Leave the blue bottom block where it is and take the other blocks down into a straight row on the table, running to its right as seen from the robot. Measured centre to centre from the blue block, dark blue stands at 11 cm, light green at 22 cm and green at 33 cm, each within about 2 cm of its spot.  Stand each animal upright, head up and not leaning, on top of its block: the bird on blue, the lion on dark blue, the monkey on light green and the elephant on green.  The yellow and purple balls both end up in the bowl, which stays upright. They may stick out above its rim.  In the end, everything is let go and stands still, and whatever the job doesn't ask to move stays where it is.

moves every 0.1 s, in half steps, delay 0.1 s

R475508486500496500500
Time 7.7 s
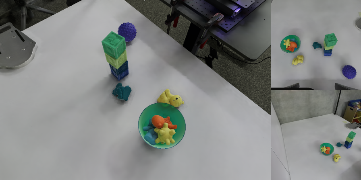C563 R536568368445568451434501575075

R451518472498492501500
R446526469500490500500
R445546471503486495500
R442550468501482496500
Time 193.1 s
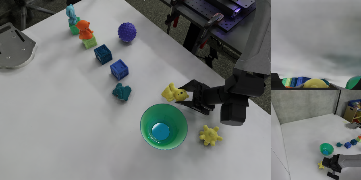C563 R538648319443579522478512403049

R509468490
R505478495
R502492500
R501504504
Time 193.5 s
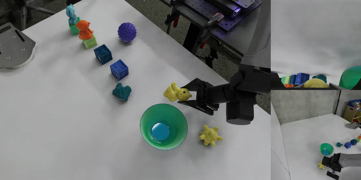C563 R539642317442579519479508403049

R501508504
R501508504
R500506502
R500506502
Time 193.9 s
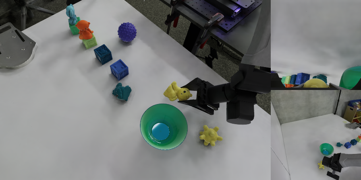C563 R539642317443580520479509403049

R500504500
R500504500
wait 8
R482480506491510502500
R464458512480520506500
R451442517470530507500
R437426522461538507500
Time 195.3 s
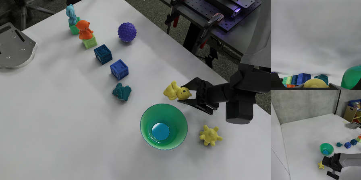C563 R538642319443580520475507403049

R431416523456540510500
R435418522456540512500
R442428527458538511500
R447438531461538509500
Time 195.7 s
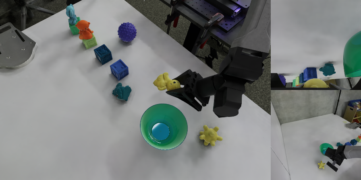C563 R528633322442580515457486411049

R447442535461538509500
R446442537459540509500
R446444537458540511500
R446444537458540511500
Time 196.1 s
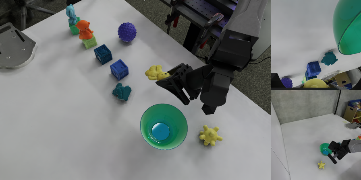C563 R520627327441580512442468425049

R448448537458538511500
R450452539458538511500
R451454542458538511500
R451456542458538511500
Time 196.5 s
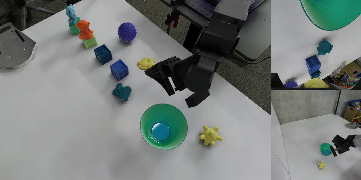C563 R512622332438578507432452445049

R451460542458538511500
R451462542460538511500
R451464542460538511500
R451466542458538513500
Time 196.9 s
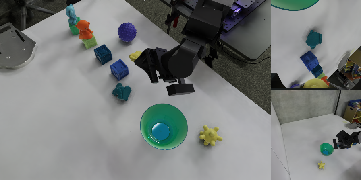C563 R504619337435576505427439470049

R453468542458536513500
R453470544458536513500
R453472544460536513500
R453474544460536513500
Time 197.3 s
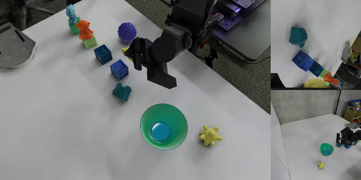C563 R495618343431572502428431496049

R454476547458536513500
R454478547457536515500
R452478546457534515500
R452480546457534515500
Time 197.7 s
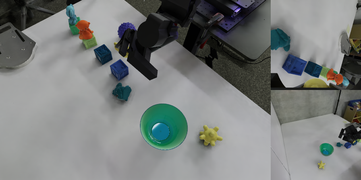C563 R487618349426567502435428524049

R454482549459534515500
R454482549459534517500
R455484549459532517500
R455486551457532517500
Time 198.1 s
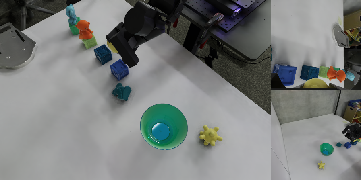C563 R479619355420561502448430548049

R457488553457532517500
R455490553457532517500
R459496552461528516500
R467504546466524514500
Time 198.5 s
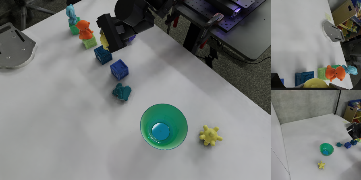C563 R471620362415553504464438570049

R474512539473520510500
R487514528483514504500
R496524518489508502500
R501534513
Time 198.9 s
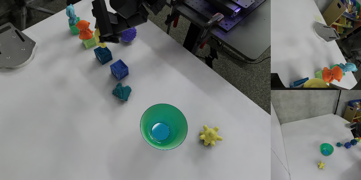C563 R466619367412547505476446581049

R505542514
R507548514501502494500
R508554516504502493500
R506554516504502493500
